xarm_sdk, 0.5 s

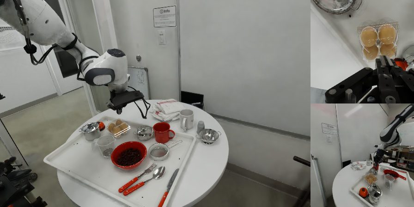R 669 93 173, 14 33 -93, -92 40 0, 0. Camera 149 -517 598, 72 52 -46, 54 -84 -9
arm.set_servo_cartesian([668.6, 92.8, 173.5, 179.9, 21.0, -113.7])
arm.set_gripper_position(0)

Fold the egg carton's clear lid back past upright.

arm.set_servo_cartesian([661.0, 74.4, 108.1, 179.8, 34.6, -114.2])
